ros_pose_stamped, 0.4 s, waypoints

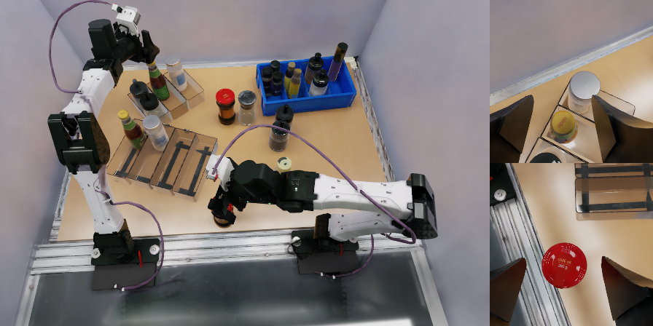R 96 3 195, 30 79 -54, 94 -35 1, 85. L 621 230 243, 85 -43 -29, -45 -89 2, 65. Camera -200 -49 955, 46 -2 -89, -6 -100 0
right_pose: {position: {x: 0.0963, y: 0.0025, z: 0.1954}, orientation: {x: -0.719, y: -0.502, z: -0.397, w: 0.273}}
right_gripper: {position: 0.0854}
left_pose: {position: {x: 0.6210, y: 0.2301, z: 0.2426}, orientation: {x: 0.783, y: -0.179, z: 0.578, w: 0.144}}
left_gripper: {position: 0.0649}

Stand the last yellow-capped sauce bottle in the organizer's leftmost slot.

right_pose: {position: {x: 0.0989, y: 0.0153, z: 0.1055}, orientation: {x: -0.715, y: -0.497, z: -0.404, w: 0.280}}
right_gripper: {position: 0.0860}
left_pose: {position: {x: 0.6210, y: 0.2303, z: 0.2426}, orientation: {x: 0.783, y: -0.179, z: 0.578, w: 0.144}}
left_gripper: {position: 0.0636}
